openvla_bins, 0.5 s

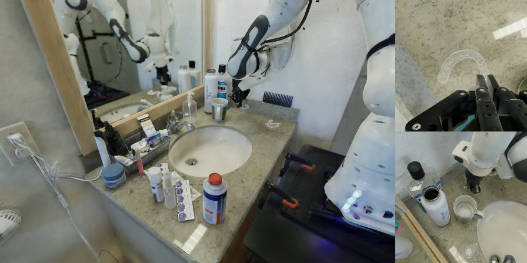R 229 -145 1067, 12 77 63, -87 38 -31, 8. Camera 499, -1 -86 -51

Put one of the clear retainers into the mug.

73 98 110 143 160 211 0
